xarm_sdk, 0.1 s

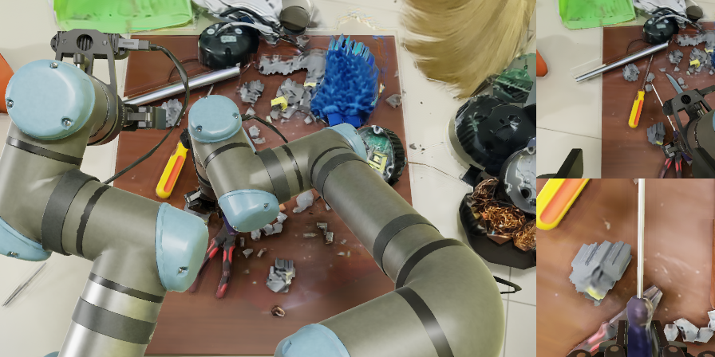R 395 134 77, 0 -1 -100, 37 -93 0, 22. L 375 264 421, 47 1 -89, 0 -100 -1, 87. Camera -112 39 1263, 43 2 -90, 4 -100 0
right.set_servo_cartesian([395.5, 133.7, 77.3, 179.8, 0.3, 22.0])
right.set_gripper_position(214)
left.set_servo_cartesian([375.4, 264.3, 420.8, -179.2, -27.7, -0.4])
left.set_gripper_position(848)

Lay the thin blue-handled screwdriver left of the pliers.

right.set_servo_cartesian([356.3, 165.7, 75.1, 179.8, 0.4, 22.0])
right.set_gripper_position(3)
